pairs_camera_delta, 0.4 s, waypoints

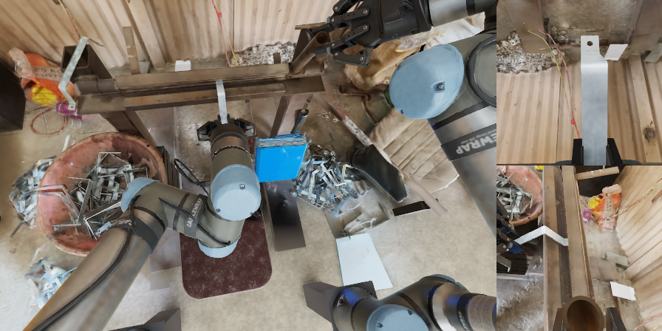R 138 -240 476, -73 -2 69, -3 -100 -5, 31. L -62 -116 630, -15 -52 84, -99 12 -11, 18. Camera 1286, 6 -34 -94

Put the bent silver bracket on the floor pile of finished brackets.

R: position x=-2 y=-17 z=-2 rotation rx=-5.4 ry=+0.8 rz=-0.8 grip=+1 | L: position x=+1 y=+2 z=-11 rotation rx=-5.1 ry=+0.6 rz=-0.4 grip=-18
